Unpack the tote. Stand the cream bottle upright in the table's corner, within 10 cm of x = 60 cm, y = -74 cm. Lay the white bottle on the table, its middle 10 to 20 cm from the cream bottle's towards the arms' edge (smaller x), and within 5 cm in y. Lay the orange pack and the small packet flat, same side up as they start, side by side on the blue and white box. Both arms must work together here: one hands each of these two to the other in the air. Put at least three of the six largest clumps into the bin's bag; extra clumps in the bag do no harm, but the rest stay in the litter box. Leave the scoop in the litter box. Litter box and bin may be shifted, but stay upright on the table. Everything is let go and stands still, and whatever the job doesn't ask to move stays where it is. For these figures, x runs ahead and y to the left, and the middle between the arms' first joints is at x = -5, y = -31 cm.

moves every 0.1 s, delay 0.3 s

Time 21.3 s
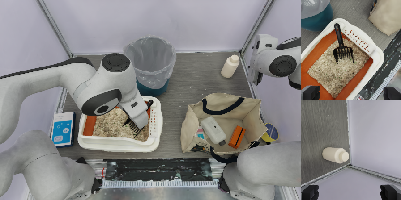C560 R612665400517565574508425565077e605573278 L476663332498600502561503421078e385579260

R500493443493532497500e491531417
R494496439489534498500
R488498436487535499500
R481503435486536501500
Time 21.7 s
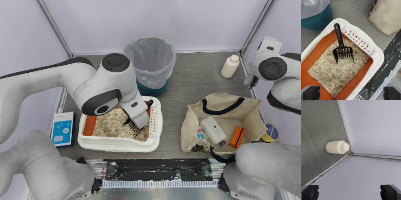C560 R611659389535566567528425560077e599576258 L476663332498600502561503421078e385579260

R478508436485536502500
R474516438486537504500
R471523441486538504500
R465536445486538504500
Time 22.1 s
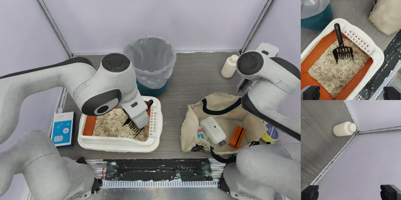C560 R607658373556571543548431553077e600583242 L476663332498600502561503421078e385579260

R460547448486538504500e493476545
R459559455487533504500e491472556
R459566460488527504500
R463568467490519503500
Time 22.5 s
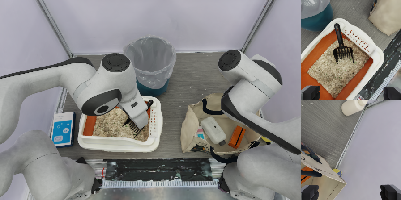C560 R599664356562577513569438539077e600584241 L476663332498600502561503421078e385579260

R468569470492514503500
R472569474494508504500
R476569475495505505500
R479567476496502506500
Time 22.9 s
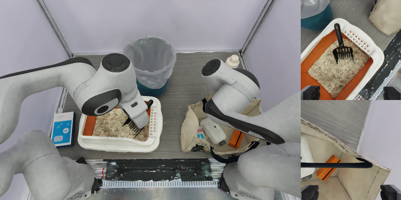C560 R588681345559580493579444525077e598577253 L476663332498600502561503421078e385579260

R481566476496501507500
R483562478496501508500
R486558481496500508500
R490550485495498508500
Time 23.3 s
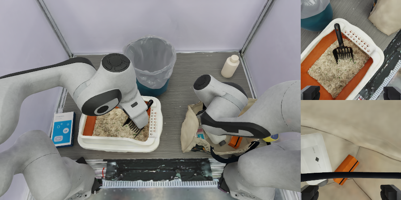C560 R582699340555583491582448524077e593573268 L476663332498600502561503421078e385579260

R493545488494497508500
R497531491494498505500
R500520494495500503500
R501512496497501501500
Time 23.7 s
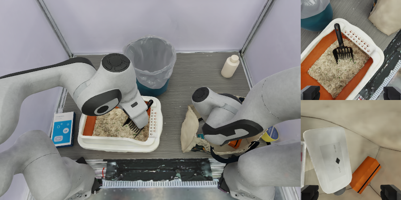C560 R577714336547588492586456527077e590572282 L476663332498600502561503421078e385579260

R501507499
R501505500
R502504499
R501504499
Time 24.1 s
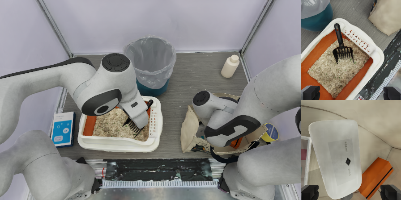C560 R576719334544589490587460530077e588573290 L476663332498600502561503421078e385579260

R500503500
R499502500
hold
hold
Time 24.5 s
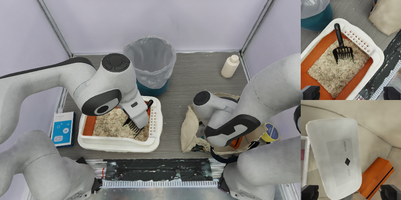C560 R577720334544589489587460529077e588573291 L476663332498600502561503421078e385579260

hold
hold
hold
R501508502498495503500
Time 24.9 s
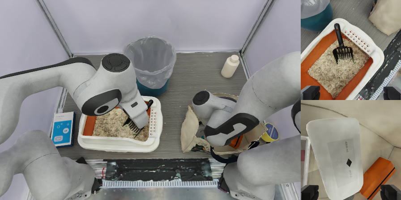C560 R577720334544589488587461529077e588573293 L476663332498600502561503421078e385579260

R501516505497491507500
R501523506496488511500
R502527504494488513500
R502526503494490515500
R502524503494491516500
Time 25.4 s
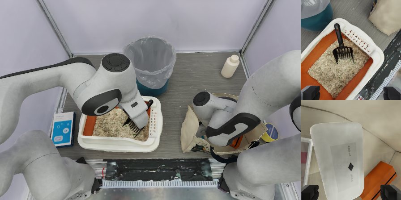C560 R576722335542590491586463534077e588573295 L476663332498600502561503421078e385579260

R502521503496493518500
R502519503497495520500
R503516501497497519500
R503514500497499517500
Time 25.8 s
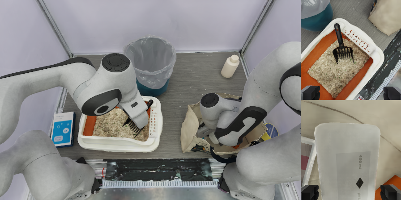C560 R576729336529595492587477544077e590576306 L476663332498600502561503421078e385579260

R503510501498499511500
R502507502499498506500
R501504503499498503500
R501502503
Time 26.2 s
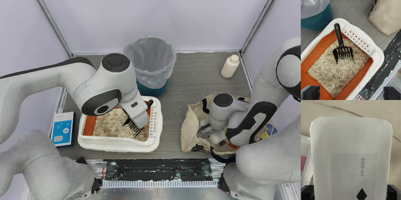C560 R577733336510599491589495545077e595579316 L476663332498600502561503421078e385579260

R501500502500499501494
R501500503500499501494
R502500502500499501489
R501500502500499500489
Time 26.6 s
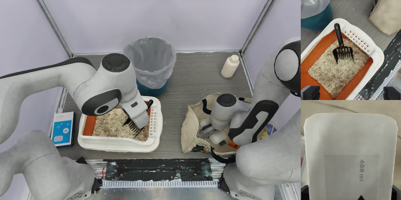C560 R577734336508599490589497545076e596580319 L476663332498600502561503421078e385579260

R501500502500499500489
R501500502500499500489
R500500501500500500494
R500500501500500500494
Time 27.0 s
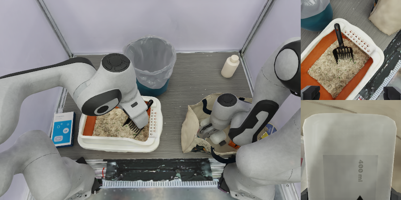C560 R577734336507599490589498546066e596580319 L476663332498600502561503421078e385579260

R500500501500500500494
R499500501500500500504
hold
hold
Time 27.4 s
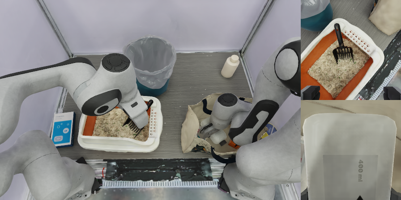C560 R577734337507599490588498547066e596580319 L476663332498600502561503421078e385579260

hold
hold
R502496503502503493500
R504492506504506486500
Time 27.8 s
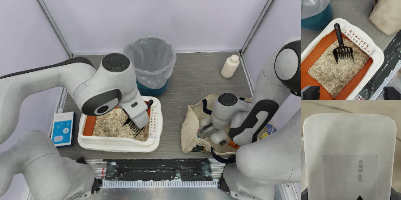C560 R577734337507599490588498547066e596580319 L476663332498600502561503421078e385579260

R507485509508511478500
R510477511511515471500
R513471508513517471500
R514467506513517473500
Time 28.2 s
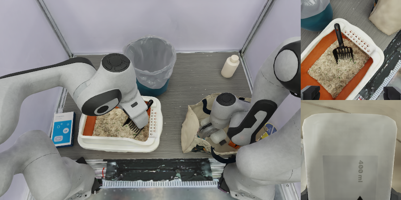C560 R578734337512599490589494545066e595580318 L476663332498600502561503421078e385579260

R517465501512517477500
R519465499510516480500
R519464495507516483500
R519463492504515485500
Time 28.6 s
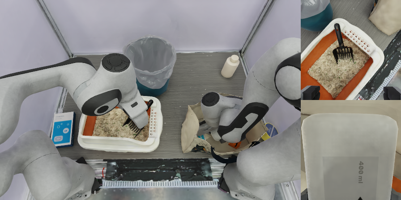C560 R580729340536593493590468530066e590577309 L476663332498600502561503421078e385579260

R517460488500515487500
R515458486497514490500
R513454481492514493500
R510451477489513497500
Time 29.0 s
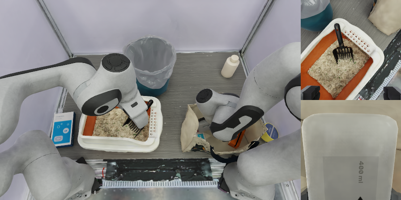C560 R583722339548587488588454514066e589574299 L476663332498600502561503421078e385579260

R507446470484512502500
R504442466481511507500
R501441470484508510500
R499441476488506512500
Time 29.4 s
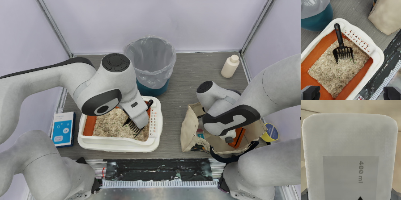C560 R585712333549582471587451507066e592572286 L476663332498600502561503421078e385579260

R499439486494504512500
R500437493497504512500
R502431506501506512500
R504427515504508511500
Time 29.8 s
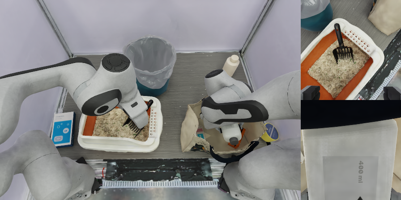C560 R584698326537580452592462507066e598573271 L476663332498600502561503421078e385579260

R508429526506511509500e518514464
R512433533507513506500e510509478
R516444538507515504500
R518454541507515501500
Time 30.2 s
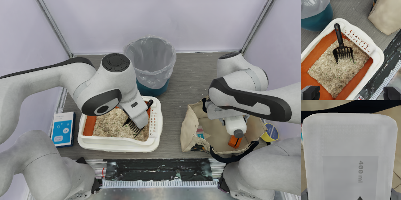C560 R582680329523584450597475502066e605576257 L476663332498600502561503421078e385579260

R521465546506518498500
R522473551504520496500
R524484560503523495500
R526493568503525495500
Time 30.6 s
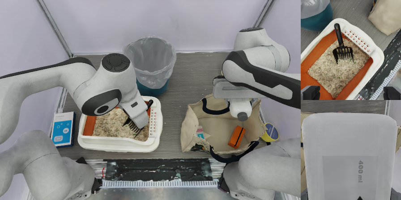C560 R584665341510590457598484489066e607577255 L476663332498600502561503421078e385579260

R528505574503527494500
R530513577503528494500
R530523573503527495500
R530529569503526495500
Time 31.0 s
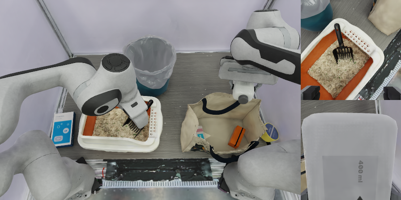C560 R590661357502592461594485469066e604574265 L476663332498600502561503421078e385579260

R529535561504524496500
R528539554504522496500
R528549547505520497500
R527557543506518497500
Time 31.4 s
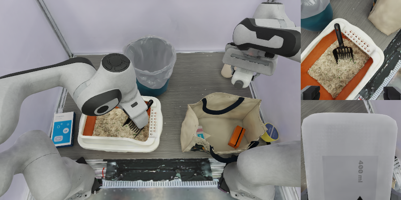C560 R597669378495594467584486447066e600572284 L476663332498600502561503421078e385579260

R527568536507516498500
R526576530507514498500
R523577522507511498500
R520576515507507499500
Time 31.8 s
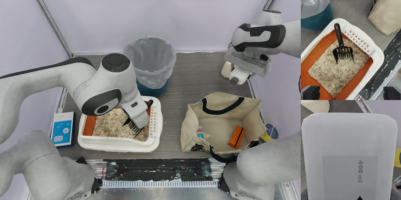C560 R604686392490596475573490433066e599574302 L476663332498600502561503421078e385579260

R516567509506505499500
R512557505506503499500
R508546504505502499500
R505537503505502500500
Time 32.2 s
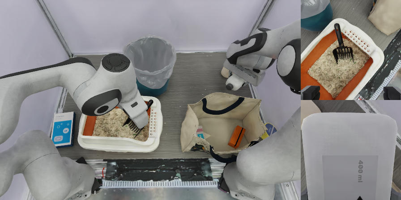C560 R610710398490598483566494425066e598581320 L476663332498600502561503421078e385579260

R503529502505502500500
R502523503504501500500
R502518503504501500500
R501514503503501501500
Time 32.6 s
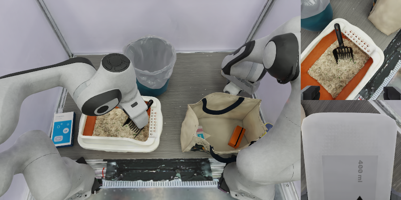C560 R612727399491599487564496423066e597588332 L476663332498600502561503421078e385579260

R501506504503501501500
R501500504
R501499503
R501499503
